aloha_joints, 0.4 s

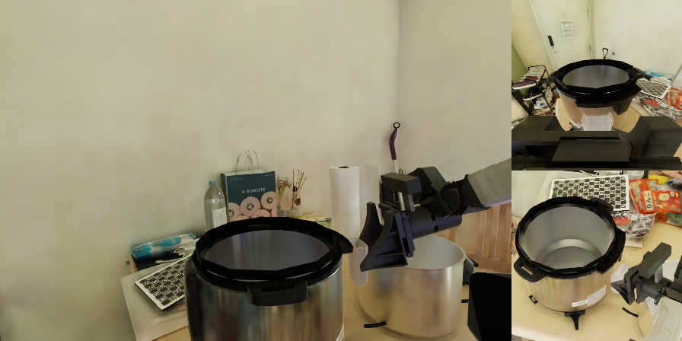R joints -18 114 82 -10 -71 -38, 483 1 174, 52 82 -22, 84 -54 -3, 45. Camera 173 459 434, 81 -57 -13, -58 -81 -6
[-0.316, 1.987, 1.432, -0.177, -1.239, -0.669, 0.61]

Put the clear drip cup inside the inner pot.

[-0.324, 1.837, 1.424, -0.170, -1.057, -0.471, 0.00]
